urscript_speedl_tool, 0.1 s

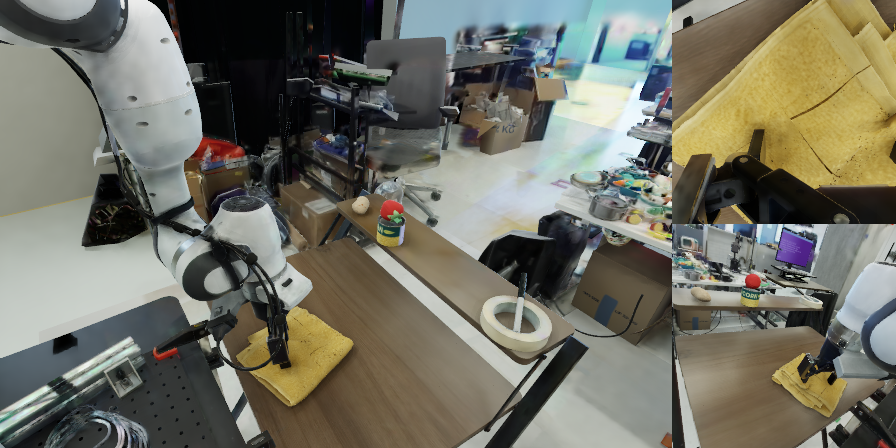R -104 633 549, 12 99 1, -16 1 99, 89. Camera 649, 0 52 85, 100 0 0

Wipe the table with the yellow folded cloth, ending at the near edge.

speedl(in_tool([0.000, 0.000, 0.000, 0.00, 0.00, 0.00]), a=5)
rq_move(0)
